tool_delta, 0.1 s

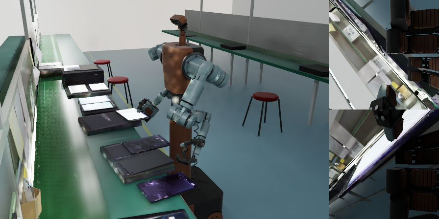R -204 832 2169, -55 1 -83, 21 -97 -15, 6, tips -72 -81 100, -70 -103 106, -42 -97 92, -14 -82 62, 5 -92 52. L 81 799 1536, -94 -33 6, -33 88 -34, 42, tips -74 77 106, -78 130 113, -55 140 112, -12 83 63, 8 92 53. Base. Camera 858, 0 34 94, 100 0 0

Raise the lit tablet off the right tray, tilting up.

R500500500500500500494t500500500i500500500r500500499l500500500 L500500500500500500501t500500500i500500500m500499500r500500500l500500500 B500500500
